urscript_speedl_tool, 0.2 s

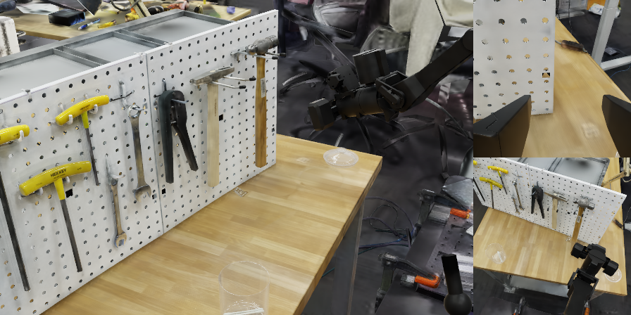R 190 531 1182, -60 42 68, 74 -2 67, 46. Camera 731, 0 49 87, 100 0 0

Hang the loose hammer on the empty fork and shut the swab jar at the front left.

speedl(in_tool([-0.130, 0.208, 0.065, -0.31, -1.18, 0.22]), a=5)
rq_move(119)
